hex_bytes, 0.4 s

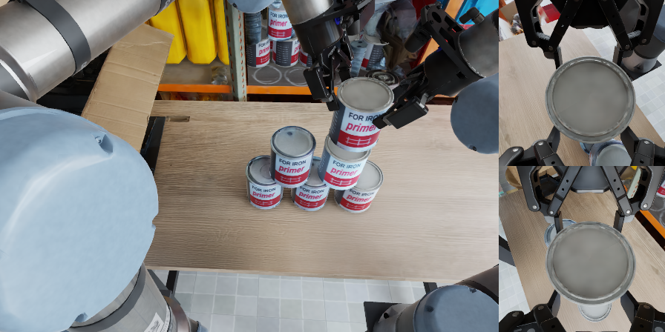R 240 416 435, -43 87 26, 51 0 86, 76. L 170 415 477, 43 87 -26, -52 0 -85, 77. Camera 754, -2 80 60, 100 3 0

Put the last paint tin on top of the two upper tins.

8EC77287780080080021F71F89976E80080080020C
